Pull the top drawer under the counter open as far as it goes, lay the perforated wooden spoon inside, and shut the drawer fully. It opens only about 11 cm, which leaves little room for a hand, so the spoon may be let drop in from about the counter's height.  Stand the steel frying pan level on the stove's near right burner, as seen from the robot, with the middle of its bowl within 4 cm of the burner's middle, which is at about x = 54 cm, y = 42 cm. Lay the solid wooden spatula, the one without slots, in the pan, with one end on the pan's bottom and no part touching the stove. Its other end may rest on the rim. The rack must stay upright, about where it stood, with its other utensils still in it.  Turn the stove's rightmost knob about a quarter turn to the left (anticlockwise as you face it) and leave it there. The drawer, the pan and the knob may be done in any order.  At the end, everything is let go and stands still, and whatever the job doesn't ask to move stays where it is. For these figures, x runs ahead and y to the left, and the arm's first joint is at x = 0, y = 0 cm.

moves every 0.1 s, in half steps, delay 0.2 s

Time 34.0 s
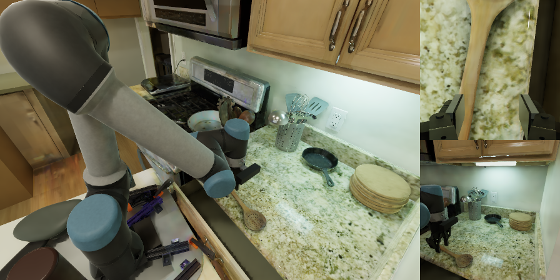C537 R520655373500600500420500439045

R512514521500524500500
R507510514500516500500
R503506509500510500500
R502504506
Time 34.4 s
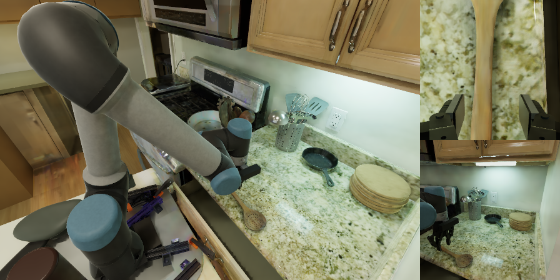C537 R522657376500600500412500452045

R501504504
R501504502
hold
hold
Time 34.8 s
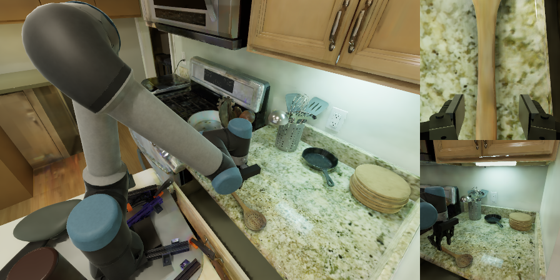C537 R523657377500600500411500455045

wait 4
R500504500
R502510499
R503514497
R503516497
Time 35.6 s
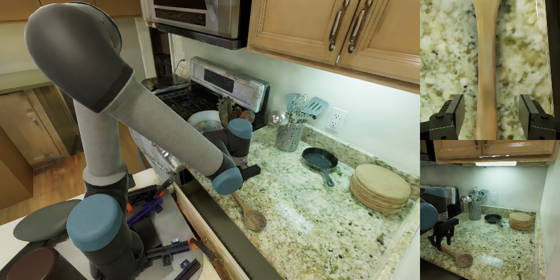C537 R523658377500600500411500455045

R502518495
R502518495
R502516495
R502516493
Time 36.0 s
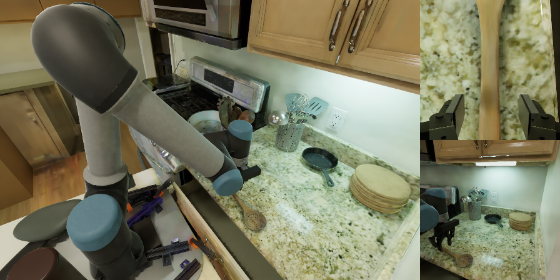C537 R523659377500600500411500455045

R500514494
R500514494
R500514494
R500512494
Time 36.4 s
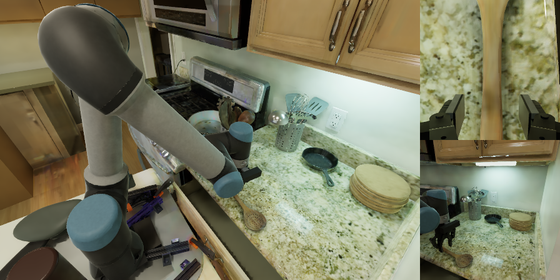C537 R524661377500600500411500455045

R498512494
R498512494
R498512494
R498512494
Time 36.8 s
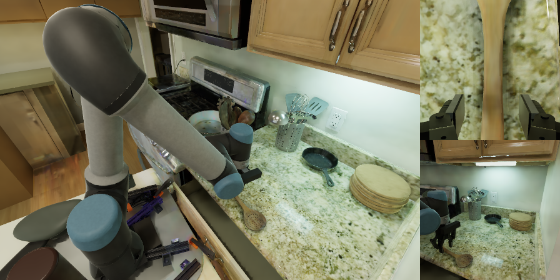C537 R524662377500600500411500455045

R498510494
R500510494
R500510494
R500512494
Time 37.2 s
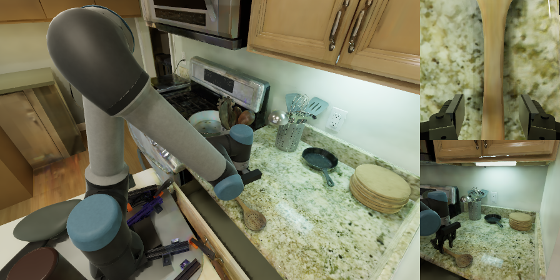C537 R525663377500600500411500455045

R499510496
R499508496500500500460
R497506497500500500460
R496504495500500500460
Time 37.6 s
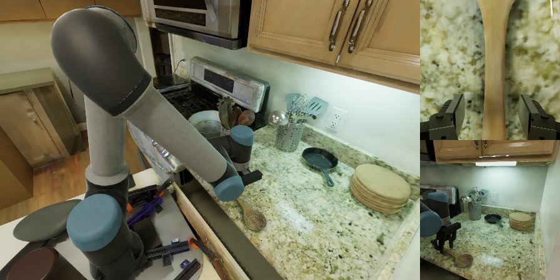C537 R525664377500600500411500455045

R496504495
R496504495501500502467
R497502497501500502481
R497500497499500503483
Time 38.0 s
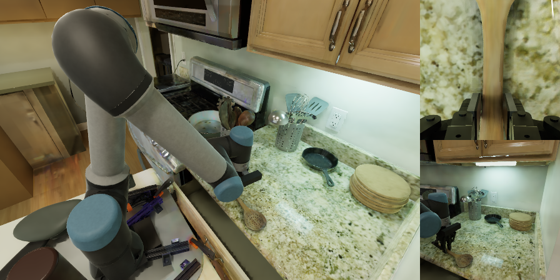C537 R525664377501600500411501455018

R497500497499500503483
R497500497499502503483
R497500497
R497500497
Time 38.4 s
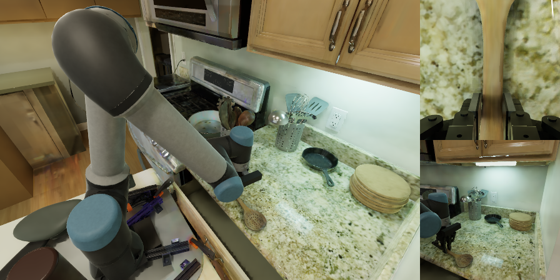C537 R525664376501600500411501455017

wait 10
R497486497
R499470496
R492450488500498500490
R487434479
R469418458500492500490
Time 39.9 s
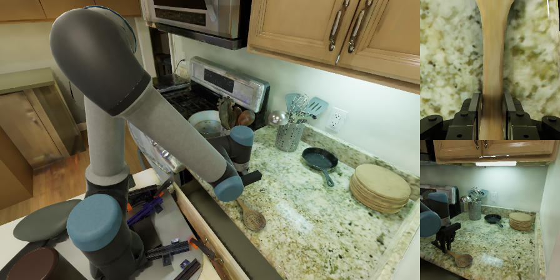C537 R524663376500600500411500455017

R451408438500488500490
R435404421500484500490
R425404409500482500490
R418406401500480500490
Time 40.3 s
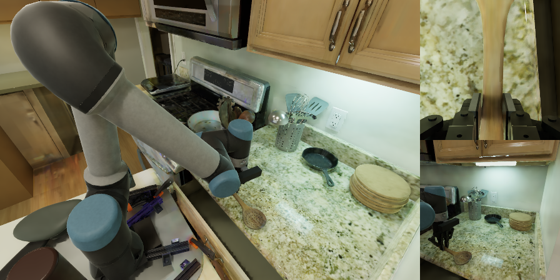C537 R520653371500600500412500452017

R414408396500480500490
R419418405500482500490
R426428413500482500490
R447450438500488500490
